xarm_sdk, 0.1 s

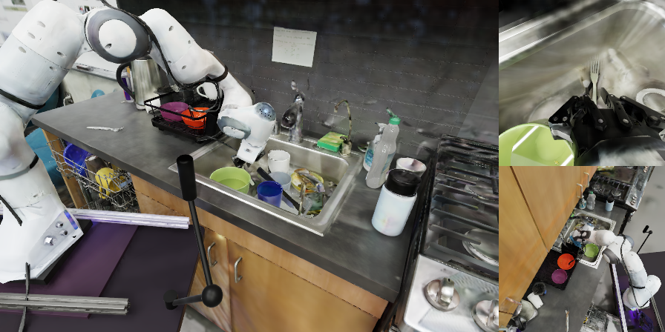R 513 425 46, -24 45 -86, 87 49 1, 34. Camera 594 -501 644, -5 84 -54, 100 7 1
arm.set_servo_cartesian([512.7, 425.5, 46.3, 179.1, -30.9, 119.5])
arm.set_gripper_position(328)

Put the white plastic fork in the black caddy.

arm.set_servo_cartesian([511.1, 433.3, 31.7, 179.8, -31.1, 121.2])
arm.set_gripper_position(332)
